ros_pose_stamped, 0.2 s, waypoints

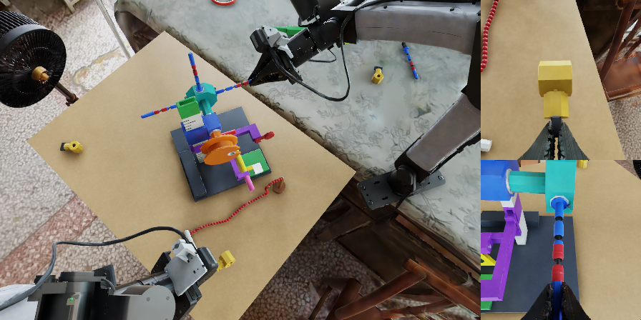R 293 -129 166, -2 87 -50, 100 4 2, 7. L -50 82 103, 6 -71 -70, -94 -27 19, 5. Camera -83 15 709, 36 -10 -93, -32 -95 -2
right_pose: {position: {x: 0.2932, y: -0.1292, z: 0.1656}, orientation: {x: -0.597, y: -0.627, z: -0.354, w: 0.355}}
right_gripper: {position: 0.0074}
left_pose: {position: {x: -0.0504, y: 0.0818, z: 0.1033}, orientation: {x: 0.758, y: -0.524, z: 0.248, w: 0.299}}
left_gripper: {position: 0.0050}

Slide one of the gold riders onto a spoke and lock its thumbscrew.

right_pose: {position: {x: 0.2932, y: -0.1290, z: 0.1656}, orientation: {x: -0.596, y: -0.627, z: -0.355, w: 0.355}}
right_gripper: {position: 0.0046}
left_pose: {position: {x: -0.0432, y: 0.0533, z: 0.1481}, orientation: {x: 0.783, y: -0.450, z: 0.217, w: 0.371}}
left_gripper: {position: 0.0001}
